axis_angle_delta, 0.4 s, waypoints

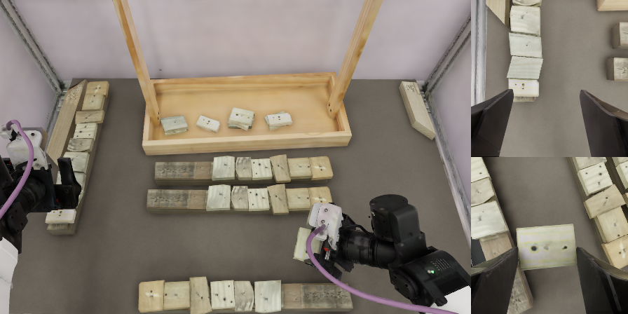R 198 -144 156, 33 75 -58, 94 -33 10, 66. L 304 386 196, 76 2 -65, 2 -100 0, 80. Camera -20 6 875, 51 1 -86, 1 -100 -1

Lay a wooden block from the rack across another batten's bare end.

right position: -7.2 1.0 -4.2; rotation: -0.13 0.40 0.91 14.7; gripper: 2.4
left gripper: 8.0
